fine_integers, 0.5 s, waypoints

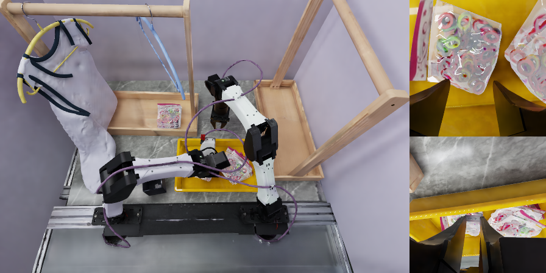R 365 -117 119, 4 -1 -100, -20 -98 0, 20. L 180 -62 59, 49 -9 -87, -8 -100 6, 59. Camera -123 -39 936, 47 -2 -88, -1 -100 1
36467,-11739,11876,31184,-3167,679,1992,17956,-6163,5938,29616,-897,7751,5883

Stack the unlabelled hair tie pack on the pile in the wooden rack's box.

36466,-11739,11876,31184,-3167,680,948,17846,-5919,4784,29908,-966,7636,8492
